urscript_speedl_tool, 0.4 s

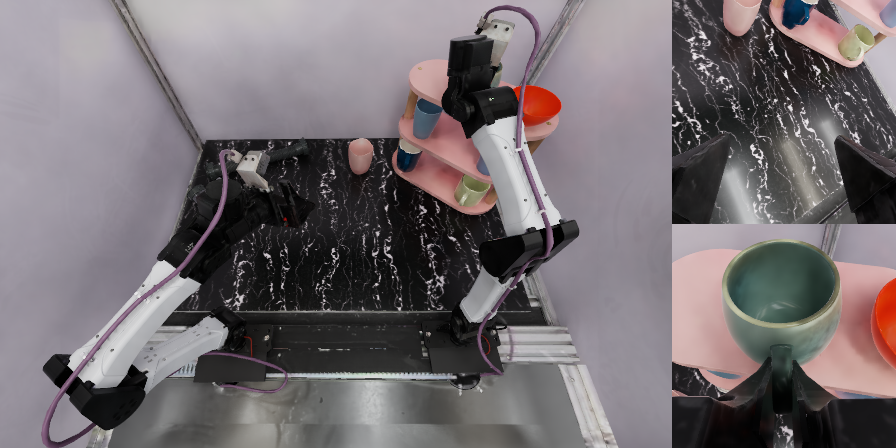R 308 430 611, 50 27 82, 86 -2 -52, 12. L -101 544 380, 56 29 78, 81 -41 -43, 87. Camera 855, -1 86 51, 100 2 0

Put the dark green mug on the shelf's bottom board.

speedl(in_tool([-0.001, -0.001, -0.001, -0.01, -0.01, -0.01]), a=5) # right
rq_move(255) # right
speedl(in_tool([0.000, 0.000, 0.000, 0.00, 0.00, 0.00]), a=5) # left
rq_move(0) # left
